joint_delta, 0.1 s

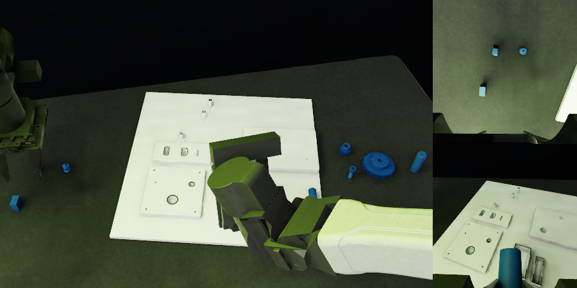R joints 45 68 31 1 36 24, 277 -93 101, 88 4 -48, 5 -100 -1, 29. L joints -1 121 111 -77 0 3, 379 245 122, 7 0 -100, -6 -100 -1, 48. Camera -131 12 717, 65 -12 -75, -19 -98 0

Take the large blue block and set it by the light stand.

R567534512571536480471 L452413436515484374500
